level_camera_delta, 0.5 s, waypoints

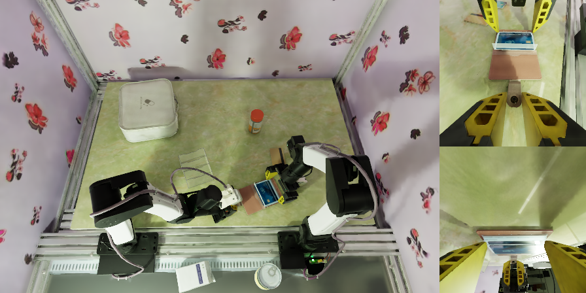R 211 951 365, -40 90 -16, 37 0 -93, 86. L 50 947 304, 72 64 28, 37 -1 -93, 21. Camera 972, 0 87 50, 100 0 0

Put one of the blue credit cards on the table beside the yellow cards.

R505501500501499496501 L501499501499500503570
